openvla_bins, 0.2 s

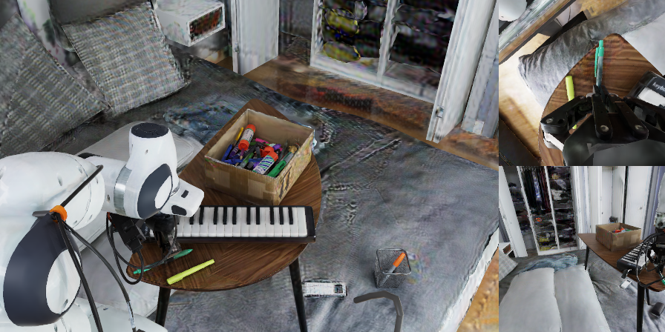R -182 201 1233, 0 78 63, -48 -55 68, 8. Camera 980, 0 -76 -65

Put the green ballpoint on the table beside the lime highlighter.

128 129 128 127 128 128 84
